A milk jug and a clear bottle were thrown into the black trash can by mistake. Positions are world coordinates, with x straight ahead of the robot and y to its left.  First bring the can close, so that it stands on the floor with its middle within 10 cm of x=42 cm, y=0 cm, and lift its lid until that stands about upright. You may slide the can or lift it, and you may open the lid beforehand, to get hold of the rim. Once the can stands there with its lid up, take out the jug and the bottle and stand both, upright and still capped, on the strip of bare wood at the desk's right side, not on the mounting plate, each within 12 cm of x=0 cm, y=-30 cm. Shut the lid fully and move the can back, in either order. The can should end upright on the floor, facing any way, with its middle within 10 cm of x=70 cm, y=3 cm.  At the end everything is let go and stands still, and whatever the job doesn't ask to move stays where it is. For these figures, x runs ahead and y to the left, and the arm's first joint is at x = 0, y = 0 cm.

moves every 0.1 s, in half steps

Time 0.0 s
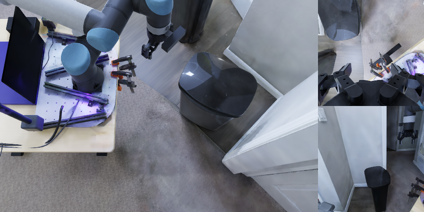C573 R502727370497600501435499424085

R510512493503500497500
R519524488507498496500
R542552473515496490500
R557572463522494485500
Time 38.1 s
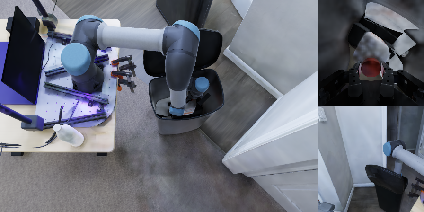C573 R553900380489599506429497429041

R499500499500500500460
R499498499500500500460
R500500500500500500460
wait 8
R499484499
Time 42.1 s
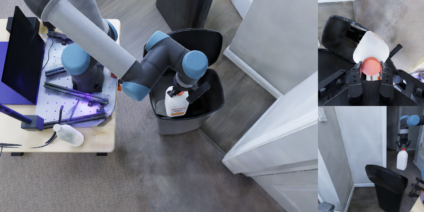C573 R521752337490599508425498434038

R400444397499506499490
R398446395499506499490
R395446398500506500490
R389450402
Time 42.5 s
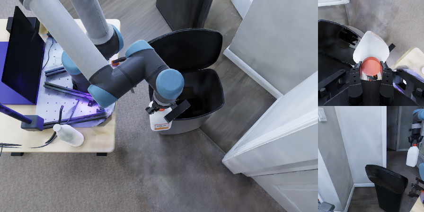C573 R505744320491599508423498436038

R383454411499506499490
R372464423499506499490
R367470431500508497490
R357480447501506499490
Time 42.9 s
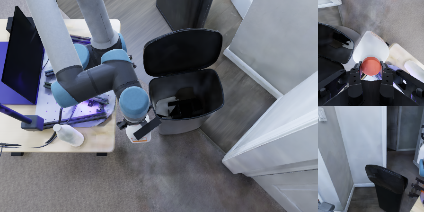C573 R483737305492599509421499439038

R353488457500506500490
R348498471500508500490
R348502480500508500490
R365512488500506500490
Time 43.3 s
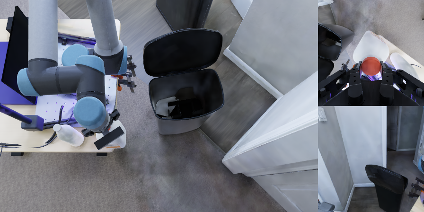C573 R452736298493599510418500443038

R382522490500504500490
R419530495
R446530499
R479518502
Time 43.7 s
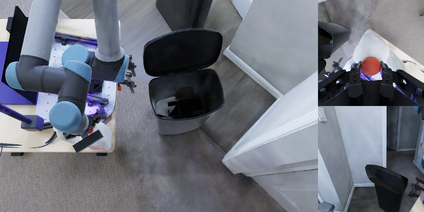C573 R438741297493599511417500444038

R490506502
hold
hold
hold
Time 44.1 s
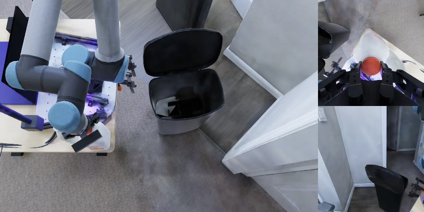C573 R438741297493599510417500444038

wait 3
R499508501
R499514501
R499518501
R499518501
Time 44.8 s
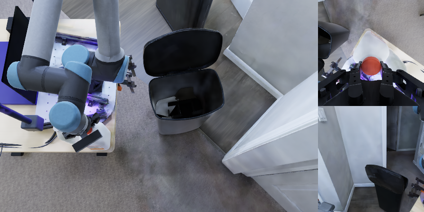C573 R438743297493599510417500444038

R497520503
R497520503
R499512501500500500531
R499506501500500500531
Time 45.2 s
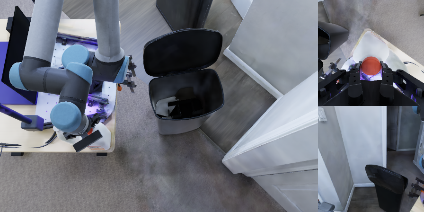C573 R437746297493599509417500444038

R500504503501500499531
R499506501501500499523
R501502501501500499510
hold
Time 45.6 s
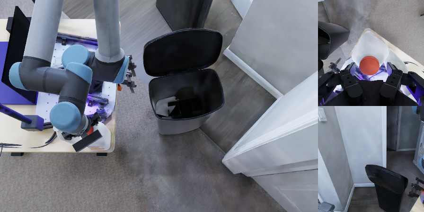C573 R437746298494599510417500444068

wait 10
R500484500
R499468499
R506444500
R510428501499498501500
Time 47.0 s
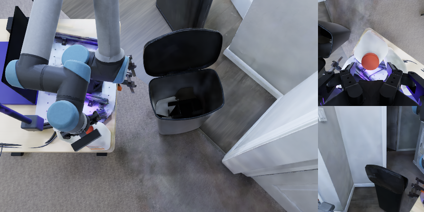C573 R438740298494599511417501444068

R533440506497492500500
R551462510499486499500
R591492517498478496495
R615502521498472496495
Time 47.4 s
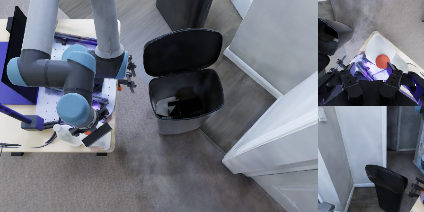C573 R446734300494599510421501438068

R638512526497466494492
R644514529497464494500
R646514529497464494494
R646514529497464494500
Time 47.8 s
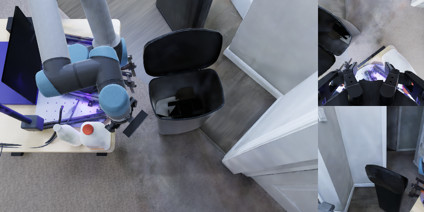C573 R475737306496600507440503420058

R646522529497464494495
R647530532497464494500
R641544535497462494495
R634554536498462496500
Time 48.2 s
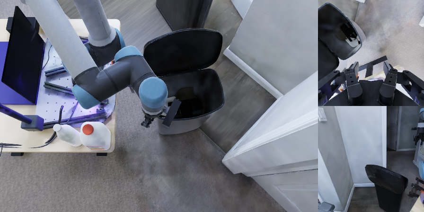C573 R501744312497600505460504408053

R623572539498464496500
R616582541500464497500
R603598543500466497500
R594606543500466497500
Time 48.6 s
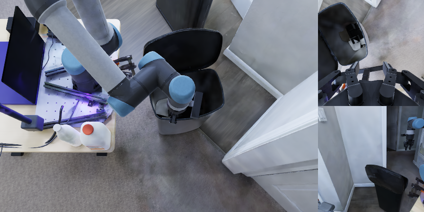C573 R522760319498600505482504402052

R582618545499470499500
R573622545499470499500
R568626545500470500500
R566626544500470500500
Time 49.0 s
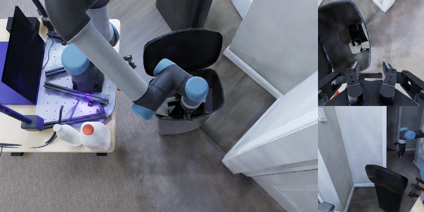C573 R536782327498600504501504400052

R563630544500472500500
R560632541500474500500
R550636531500478500500
R542640526500482500500
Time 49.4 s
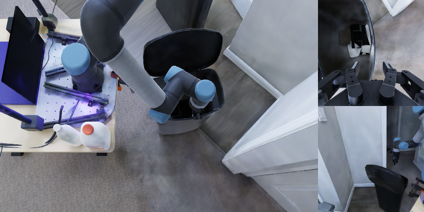C573 R546807334497600504517504401052

R526626516500490500500
R517610511500494500500
R510576504
R507554501
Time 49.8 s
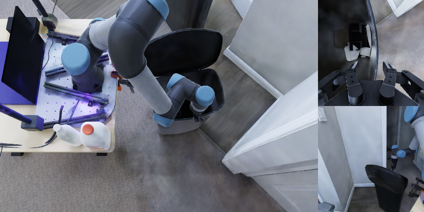C573 R548826336497600504520505402052

R504522498
R503508500
hold
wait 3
R501516496
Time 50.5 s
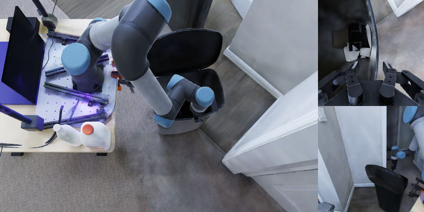C573 R549828336497600504520504402052

R501532493
R501562490
R500576489
R500582492
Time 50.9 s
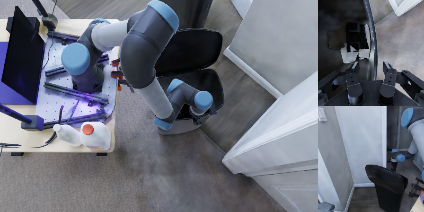C573 R549839335497600504520504402052

R498574496
R500560497
R499552499
R499528499500498500460
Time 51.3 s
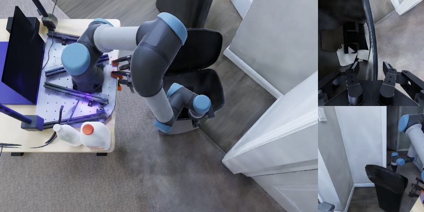C573 R549849335497600504521504402051

R499514499500498500460
R500502497500500500460
R500500497499500501465
R499500499499500501481
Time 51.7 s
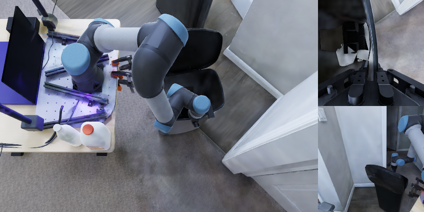C573 R549850334497600504521504402011

R499500499500500500489
R500500497500502500493
R500500497500500500493
R500500497499500501493
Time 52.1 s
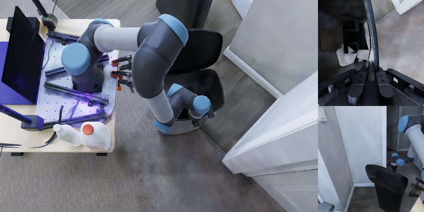C573 R549850334497600504521504402007

hold
hold
hold
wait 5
R497496511
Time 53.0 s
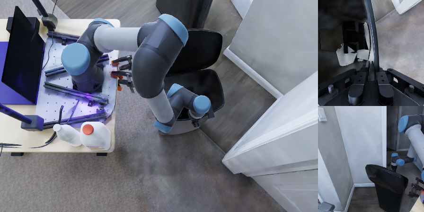C573 R549850334497600503521504402007

R495490523
R491482541
R490476554
R487474563
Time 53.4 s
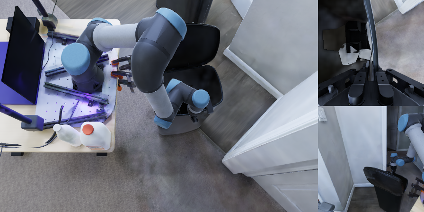C573 R547847341496600503521504402007

R489472564
R489472564
R490472565
R490474565
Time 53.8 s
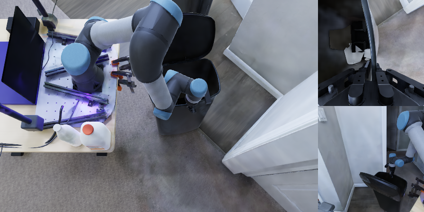C573 R544844353495600503521504402007

R492474567
R493474565
R493472565
R496466554
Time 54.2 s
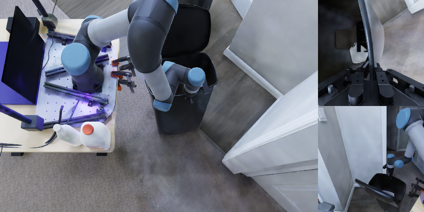C573 R542841363495600503521504402009

R500460547
R514462535501502496491
R525470529501506496491
R550482523501510496491
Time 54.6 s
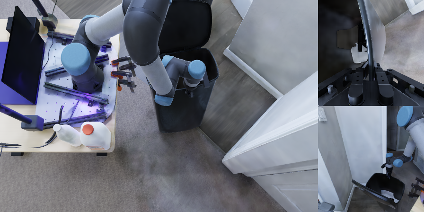C573 R543836370496600503519504402009

R567488522501514496491
R588494523503516494491
R593498524504520496491
R598500527503520497491
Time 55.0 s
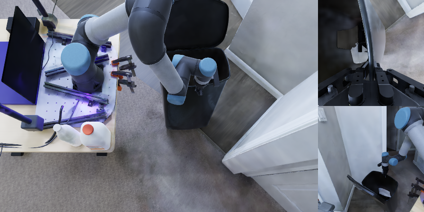C573 R557836373498600504508504400009

R595502527503520497491
R595502527503520497491
R594502526503520497491
R588500526503518497491
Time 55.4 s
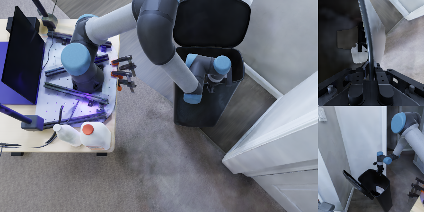C573 R574838377499600504495504400009

R583500526501516496491
R564498520503512497491
R550498517503510497491
R526496511
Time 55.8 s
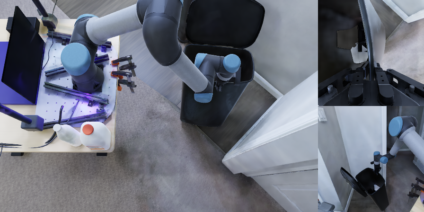C573 R584838379500600505488504401009

R514494508
R506492506
R506492506
R507492504
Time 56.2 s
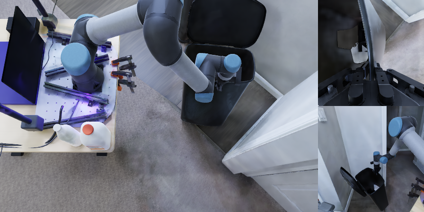C573 R584839380500600505487505401009

R506494503
R504494501
R504494501
R503496500
